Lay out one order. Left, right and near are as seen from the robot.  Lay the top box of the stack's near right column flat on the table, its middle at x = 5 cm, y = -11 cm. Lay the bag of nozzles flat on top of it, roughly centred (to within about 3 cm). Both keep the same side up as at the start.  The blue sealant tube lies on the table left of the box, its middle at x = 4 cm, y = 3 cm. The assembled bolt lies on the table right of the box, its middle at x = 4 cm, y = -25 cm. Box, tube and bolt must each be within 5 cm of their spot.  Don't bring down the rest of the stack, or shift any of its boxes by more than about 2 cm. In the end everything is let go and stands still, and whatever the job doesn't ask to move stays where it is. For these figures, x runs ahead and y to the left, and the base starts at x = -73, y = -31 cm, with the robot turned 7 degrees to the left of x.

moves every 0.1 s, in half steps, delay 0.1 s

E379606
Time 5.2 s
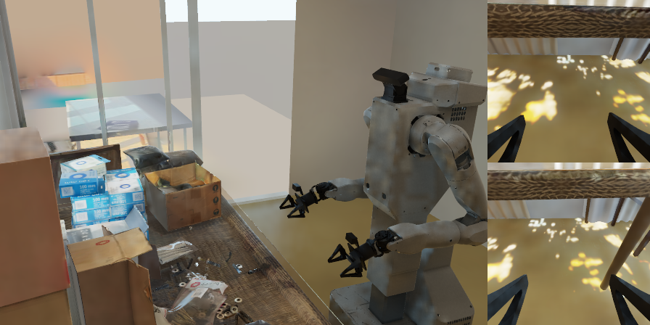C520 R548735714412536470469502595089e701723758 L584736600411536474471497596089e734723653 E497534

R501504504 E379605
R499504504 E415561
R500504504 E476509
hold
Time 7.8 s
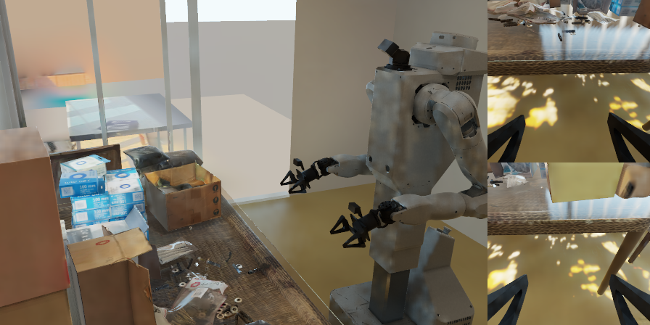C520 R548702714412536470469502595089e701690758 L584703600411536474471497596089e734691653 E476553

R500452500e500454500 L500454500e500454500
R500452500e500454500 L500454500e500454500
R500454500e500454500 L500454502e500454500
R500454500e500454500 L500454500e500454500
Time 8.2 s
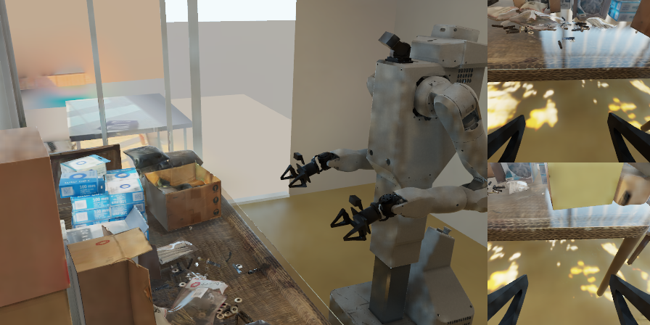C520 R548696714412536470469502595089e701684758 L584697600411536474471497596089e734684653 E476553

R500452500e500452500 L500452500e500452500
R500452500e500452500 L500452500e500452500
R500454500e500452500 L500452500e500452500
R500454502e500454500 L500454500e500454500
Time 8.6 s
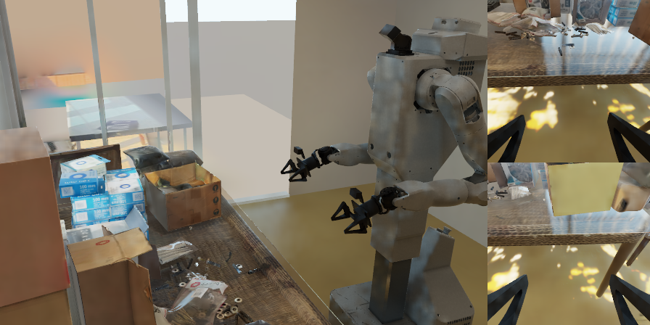C520 R548689714412536470469502595089e701677758 L584690600411536474471497596089e734677653 E476553

R500454500e500454500 L500454500e500454500
R500452500e500454500 L500454500e500454500
R500452500e500452500 L500452500e500452500
R500454500e500452500 L500452500e500452500
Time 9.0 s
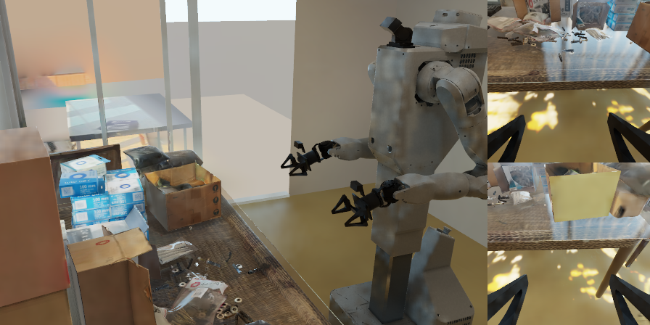C520 R548681714412536470469502595089e701669758 L584682600411536474471497596089e734670653 E476553

R500452500e500452500 L500454500e500452500
R500452500e500454500 L500454500e500454500
R500462500e498462500 L500462500e500462500
R500476500e500476500 L500476500e500476500
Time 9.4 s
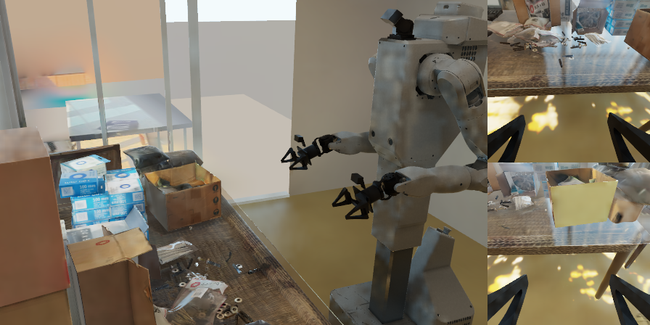C520 R548675714411536470469502595089e701664758 L584676600411536474471497596089e734664653 E476553

R500490500e500486500 L500488500e500486500
R500496500e500490500 L500496500e500490500
Re500490500 Le500490500
R500496500e500490500 Le500490500
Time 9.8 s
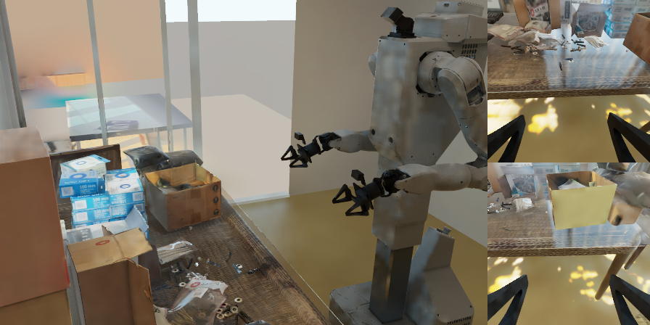C520 R548673714411535470469502595089e700662758 L584674600410536474471497596089e733663653 E476552

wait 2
R500496500
R500496500 L500496502
L500496502
R500496500 L500496500
R500496500 L500496500
R500496500 L500496500
R500496500 L500496500
R500496500 L500496500
R500496500 L500496500
R500496500 L500496500
R500496500 L500496500
R500496500 L500496500 B504502502
R500494500 L500494500 B509504504
R500494500 L500496500 B513507505
B516509506
L500496500 B517510506
L500494500 B517510506
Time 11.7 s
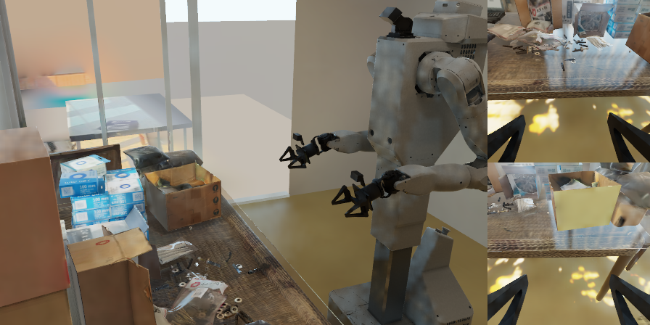C520 R546673710412536469468502595089e698662756 L582674597411536473470497595089e732663651 E476552

L500494500 B517510506
B517509506
B517509506
B517509506
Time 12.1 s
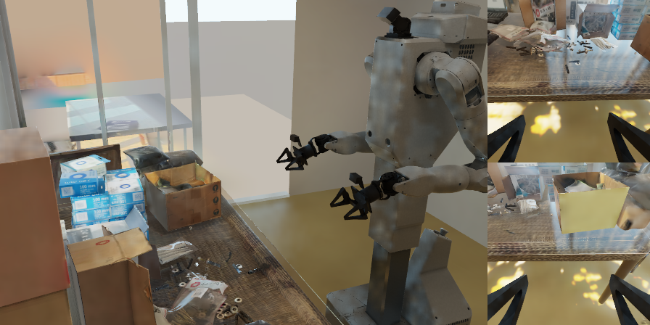C520 R542673705412536468466502594089e693662753 L580674592411536472469497595089e729663648 E476552

B517510506
B517510507
B517510507
B517510506
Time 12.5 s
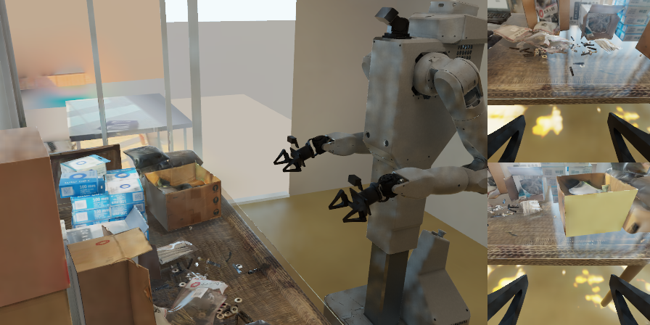C520 R539673700413536467465502594089e690662750 L578674588411536471467497595089e726663646 E476552

B517510506
B517510506
B517510506
B517510506
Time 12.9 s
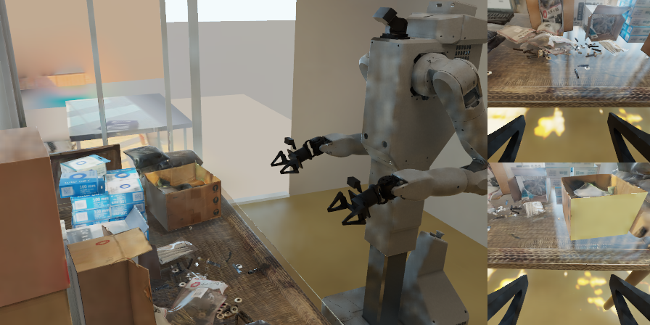C520 R535673695413536466464502593089e686662746 L576674583412536470466497594089e724663643 E476552

B517510507
B518510507
B518509506
B518509506
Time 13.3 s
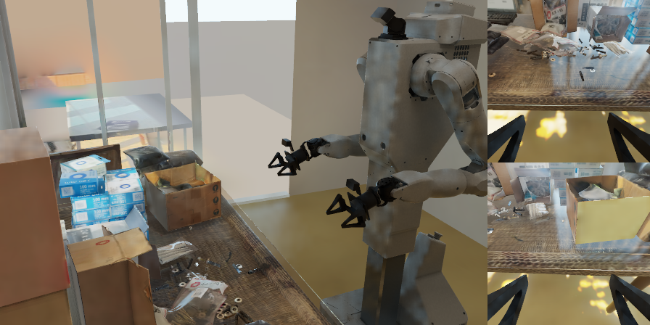C520 R532673689414536464463502593089e681662743 L575674578412536468465497594089e721663640 E476552

B517509506
B517510506
B517510506
B517510506
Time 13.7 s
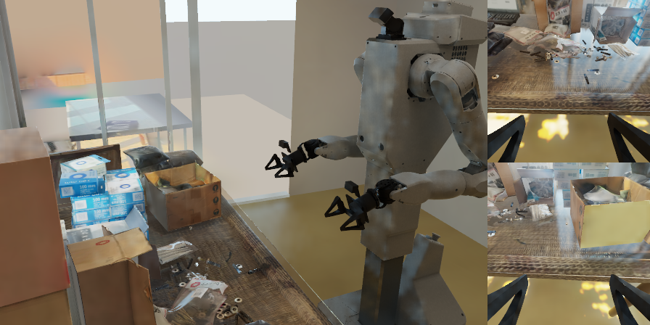C520 R528673684414536463462502592089e677662739 L573674573413536467464497593089e718663637 E476552

B517510507
B517510507
B517510506
B517510506
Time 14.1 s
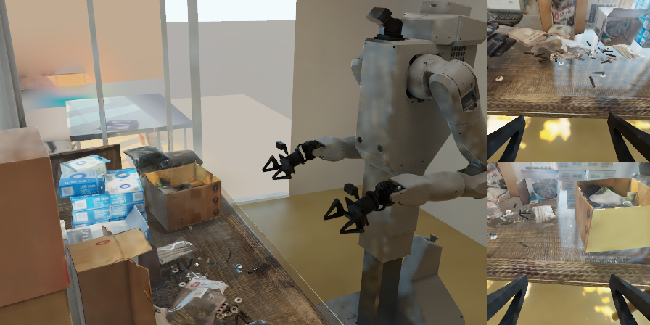C520 R525673678415536462460502592089e673662736 L571674568413536466462497593089e716663634 E476552

B518510506
B518510506
B518509506
B517509506
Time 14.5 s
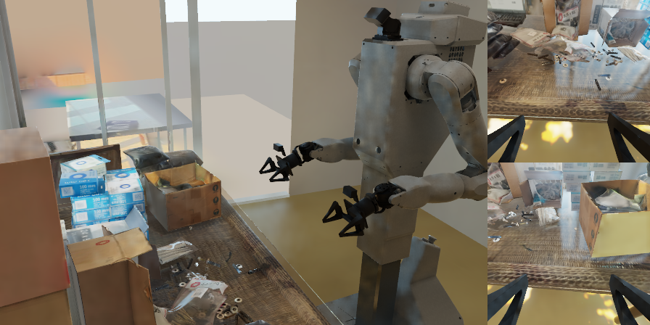C520 R522673673415536461459502591089e669662732 L569674563414536465461497592089e713663631 E476552

B517509506
B517510507
B517510507
B517510506
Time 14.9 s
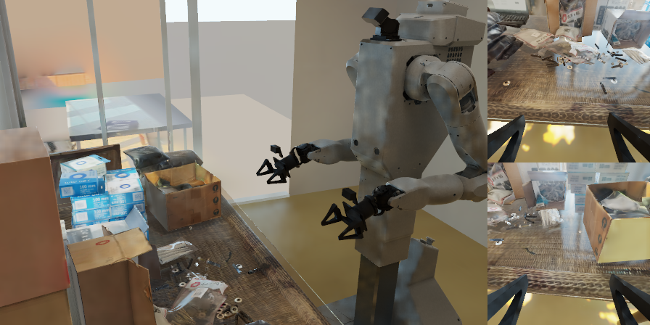C520 R519673667416536460458502591089e666662729 L567674558414536464460497592089e710663628 E476552

B517510506
B517510506
B517510506
B517510506
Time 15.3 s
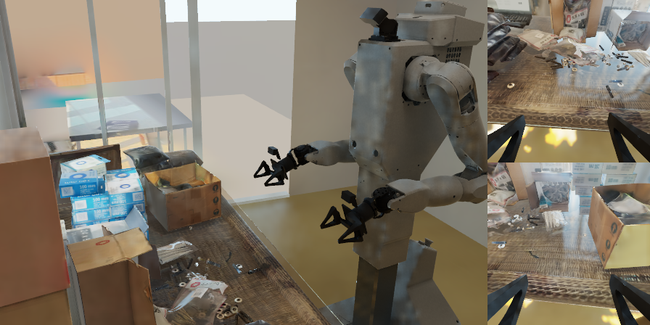C520 R516673661416536459457502590089e661662724 L566674553415536462459497591089e708663625 E476552

B518510507
B518509507
B518509506
B517509506
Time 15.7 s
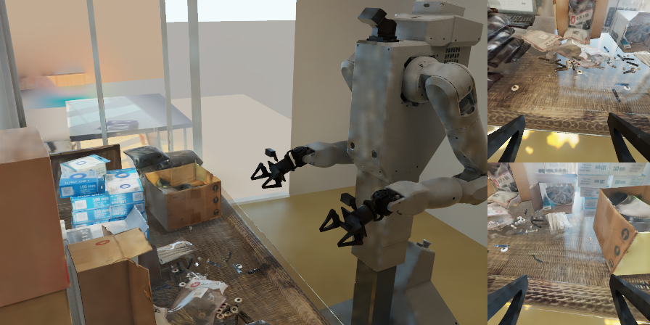C520 R513673655417536457455502589089e657662721 L564674548415536461457497590089e705663621 E476552

B517510506
B517510506
B517510507
B517510506
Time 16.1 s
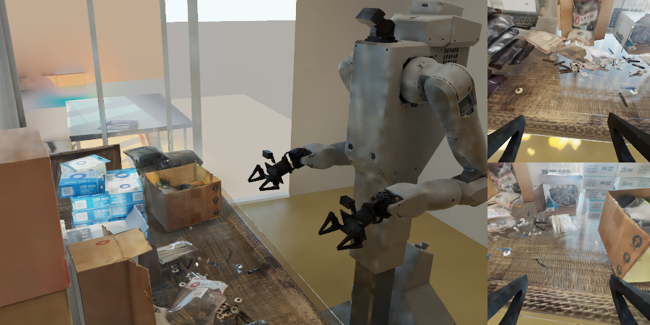C520 R510673650417536457454502589089e654662717 L563674543416536460456497590089e703663619 E476552

B517510506
B517510506
B518510506
B518509507
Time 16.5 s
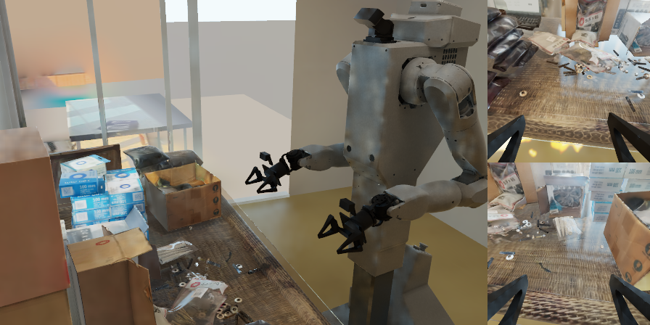C520 R507673643418536455453502588089e650662713 L561674538416536459455497589089e700663615 E476552

B518509507
B517509506
B517510506
B517510506
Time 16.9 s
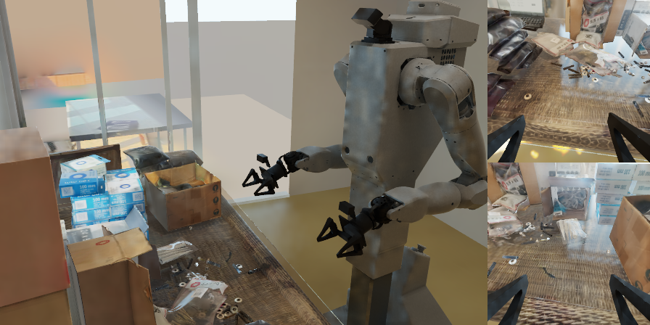C520 R505673638418536454452502588089e647662710 L560674533417536458454497589089e698663612 E476552

B517510506
B517510506
B517510506
B517509507
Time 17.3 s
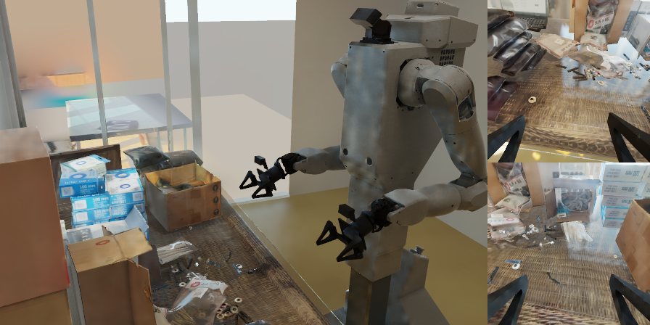C520 R502673632419536453451502587089e643662705 L559674527417536457453497588089e696663609 E476552

B518509507
B518509506
B518510506
B518510506
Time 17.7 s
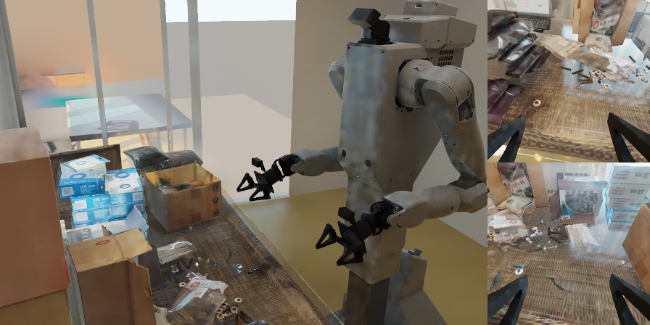C520 R499673626420536452449502586089e639662701 L558674522418536456452497587089e693663605 E476552

B517510506
B517510506
B517510506
B517510506
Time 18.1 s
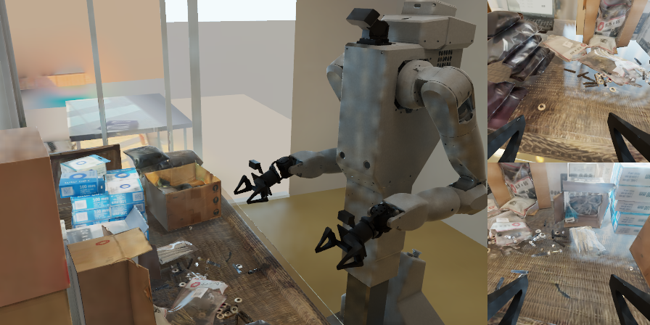C520 R497673621420536451448502586089e636662698 L557674518418536455451497587089e691663602 E476552

B517509507
B517509507
B518509506
B518510506
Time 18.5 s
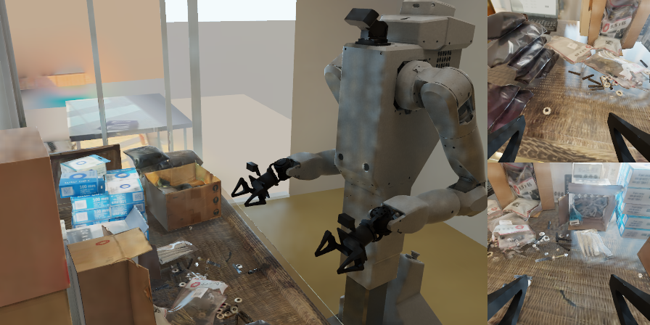C520 R495673615421536450447502585089e633662693 L556674513419536454449497586089e689663599 E476552

B518510506
B518510506
B517510506
B517510506
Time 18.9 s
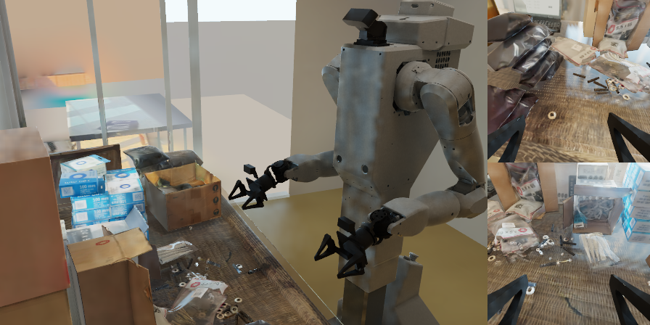C520 R492673609422536449446502584089e629662689 L555674507420536453448497586089e687663596 E476552

B517510507
B517509507
B513507505
B509505502
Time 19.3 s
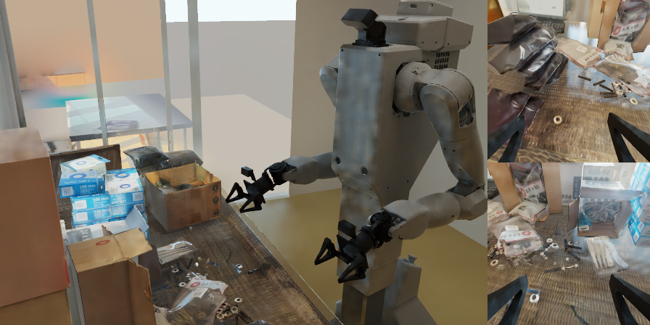C520 R490673603422536448445502584089e626662685 L554674502420536452447497585089e685663592 E476552

B505503501
hold
hold
hold
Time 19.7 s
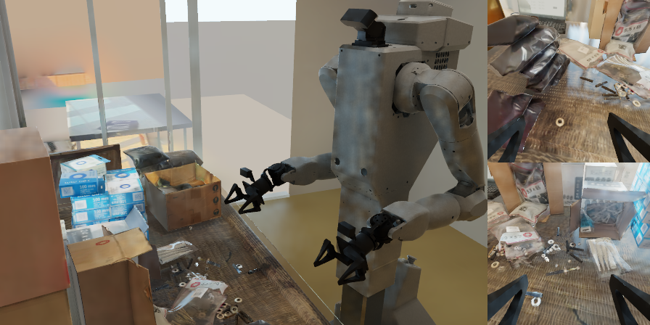C520 R489673601422536448445502583089e625662684 L554674501420536451447497585089e684663591 E476552

hold
R496500499500494500500
R492504497502486502500
R485510494503470507493
R477516492505458509493
R472518496505458509489
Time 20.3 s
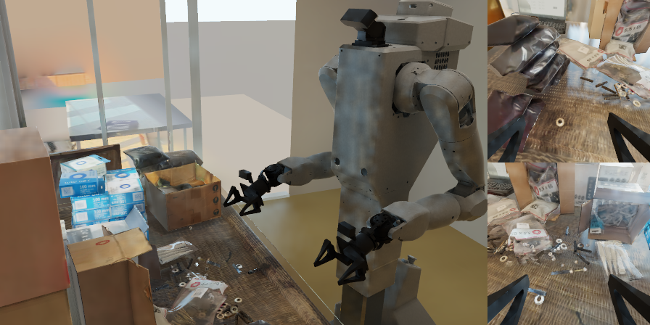C520 R489676599431535437433502575084e619662690 L554674501420536451447497585089e684663591 E476552

R474512498505466507493
R477512494505464507500
R483506495503472507500
R477512494503462509493
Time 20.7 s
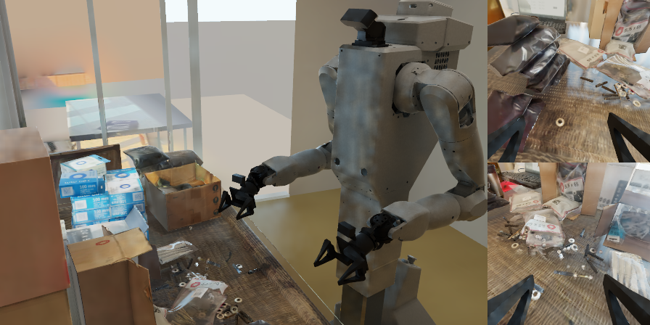C520 R485679598447534422416497555075e603661702 L554674501420536451447497585089e684663591 E476552

R475516490503454509493
R477516494505464507500
R464510501507462509492
R472512488503448509492
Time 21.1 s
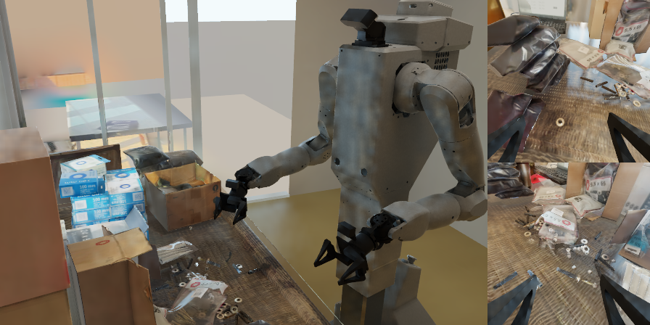C520 R482683596471533410404491527065e583659709 L554674501420536451447497585089e684663591 E476552

R467530489509440509490
R452518497508452511495
R458502500507468509500
R467504493509470507500
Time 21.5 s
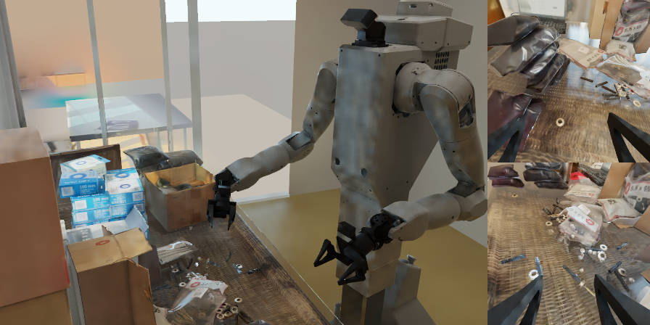C520 R476689594502538407401487493056e563656709 L554674501420536451447497585089e684663591 E476552

R483506493507472505500
R479516493512470504500
R472504496509476505500
R466504497513474508494
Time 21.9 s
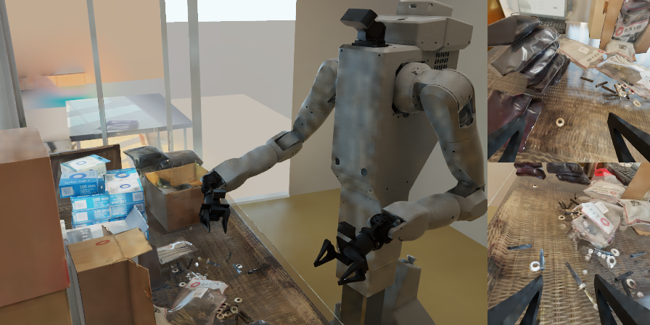C520 R476693592519543412404487473056e551654706 L554674501420536451447497585089e684663591 E476552

R472502498511476506494
R473508494514474504500
R475504494512476504500
R473508492515474506500
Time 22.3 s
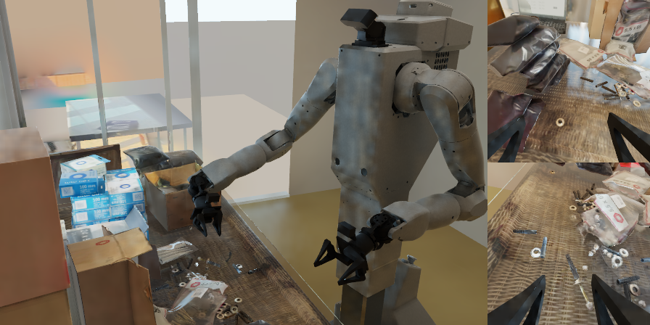C520 R473696591533551421411488455050e540651700 L554674501420536451447497585089e684663591 E476552

R473502494515478506500
R465508491521470507500
R465512491527462506500
R462520486531458507500e414464414
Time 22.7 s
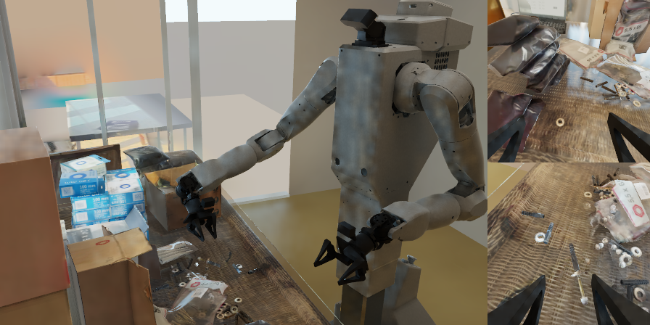C520 R469700592545562436422493438050e529648692 L554674501420536451447497585089e684663591 E476552

R467508481523464508500e426464428
R470502483517472507500e438464442
R475494490510484503500e461474466
R481486495
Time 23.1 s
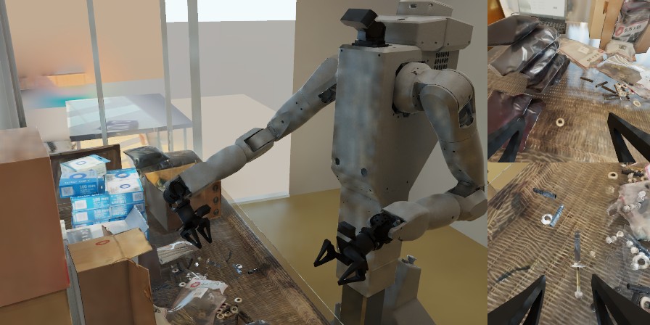C520 R466704589554571455436501423050e519644682 L554674501420536451447497585089e684663591 E476552

R494492499
hold
R504500503
hold
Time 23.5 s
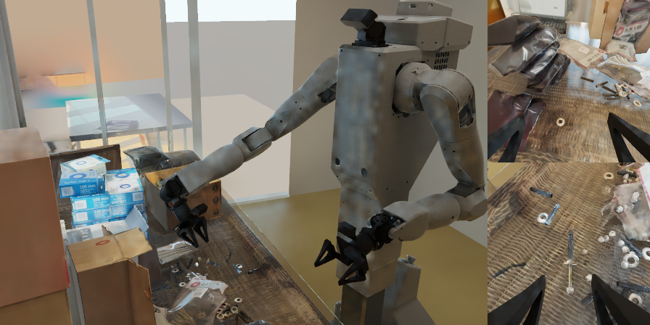C520 R464703588554572456437500423050e517643680 L554674500420536451447497585089e684663591 E476552

R500496500
R500496500
R498494500
R498496500
R500496500
R500496500
R500496500
R505508493
R510520485
R520540477502500502495
R528552466500500502495e503504480
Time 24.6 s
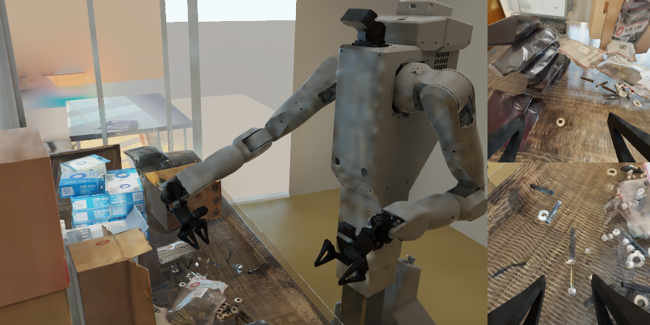C520 R464706588554572456437501423049e517643679 L554674500420536451447497585089e684663591 E476552

R525546469500500500494e501502482
R513532484
R500520490
R502518490
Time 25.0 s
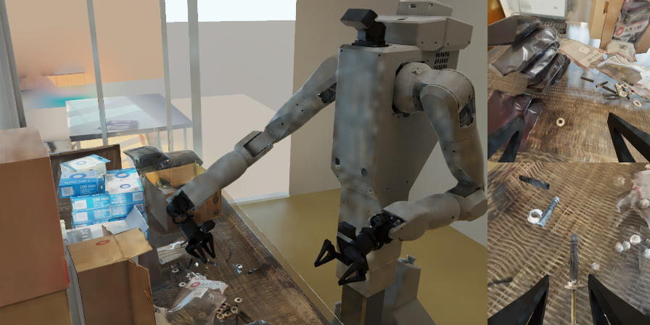C520 R470716583554572457437501422043e519645676 L554674500420536451447497585089e684663591 E476552

R501510494500500500495
R503502492498500500495
R501496494498500500490
R498494498500500500490
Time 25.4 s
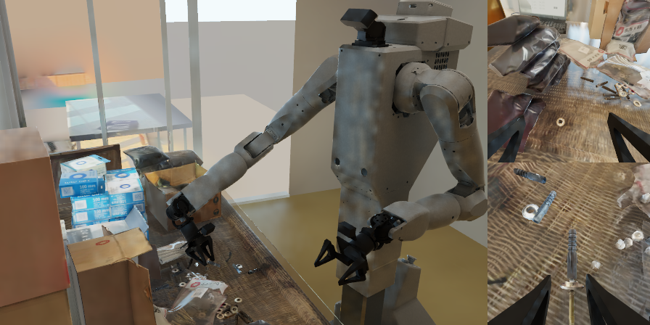C520 R470718583554572457437501423035e519646675 L554674500420536451447497585089e684663591 E476552

R500496498500500500490
R498496498500500500490
R500496498500500500490
R500496498500500500490
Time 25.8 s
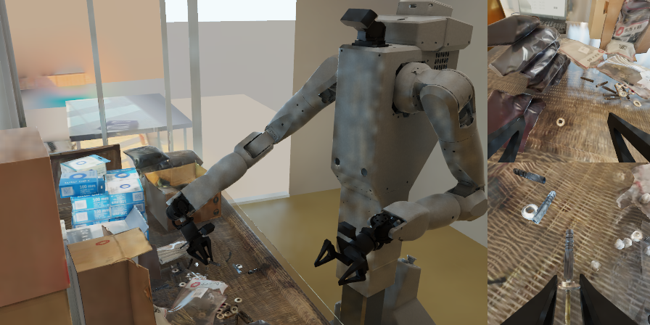C520 R470718583554572457437501423024e519646675 L554674500420536451447497585089e684663591 E476552

R500496498500500500495
R500496498500500500495
R500484500500500500495
R500472500500500500505
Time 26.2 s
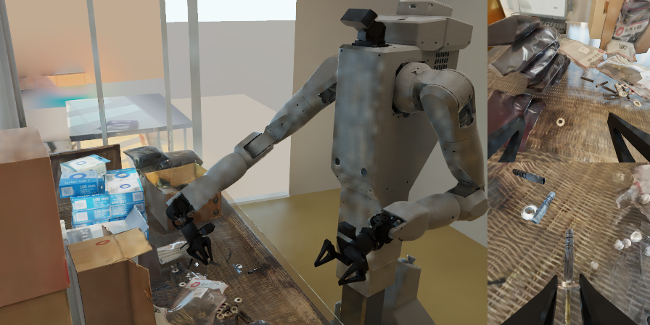C520 R470718583554572457437501423024e519646675 L554674500420536451447497585089e684663591 E476552

R504454515
R503440531e489468561
R498450540e486466563
R494468542
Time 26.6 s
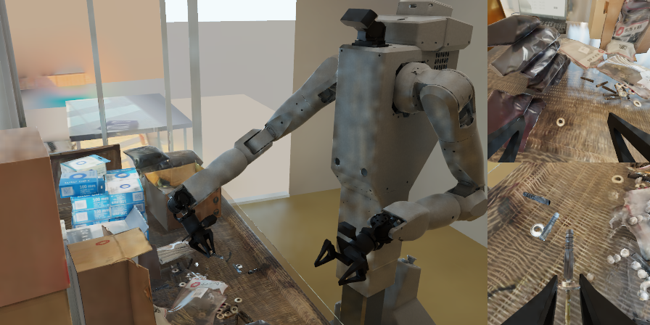C520 R472708584555571457438500422024e518643680 L554674500420536451447497585089e684663591 E476552

R495482521
R501492506
R504496501
R504498501
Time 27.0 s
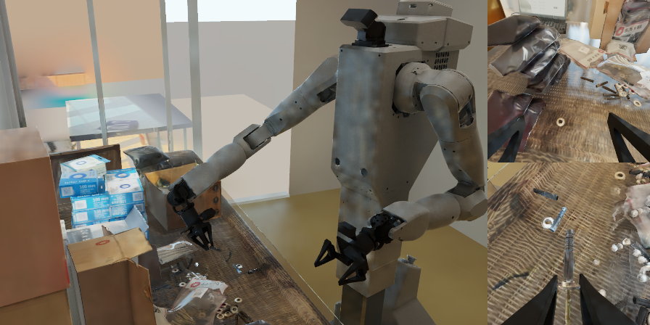C520 R470706588554572457437500423024e517641685 L554674500420536451447497585089e684663591 E476552

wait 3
R500496500
R500496500
R500496500
R500496500
R500496500
R500496500
R499494504498508500500
R501494506496514499500
R505494519494530497500
R503492533493546495500
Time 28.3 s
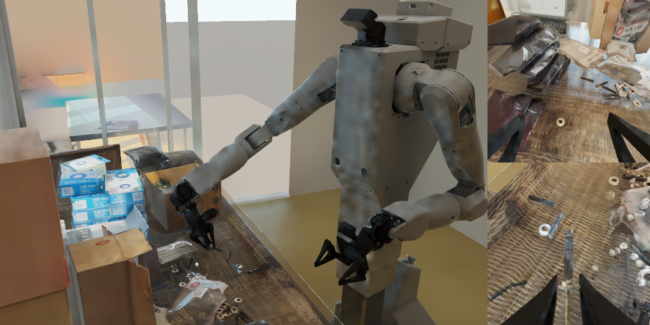C520 R472706586551570450431499428024e519642688 L554674500421536451447497585089e684663591 E476552

R508496542495546493500
R513504536497532493500
R516502529495530495500
R507496517496528497500
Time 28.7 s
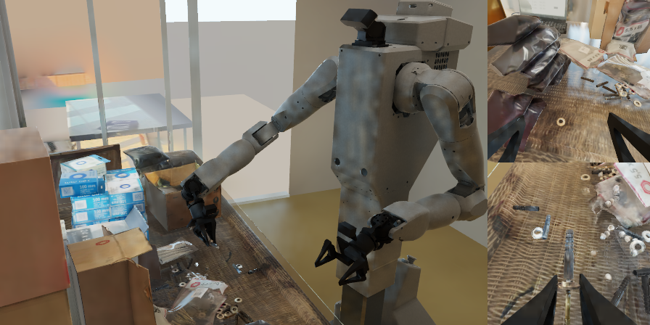C520 R472705591534565432411499454024e528642703 L554674500421536451447497584089e685663591 E476552

R511490520495530495500
R508498524497526495500
R508498526495532495500
R511500522497528495500
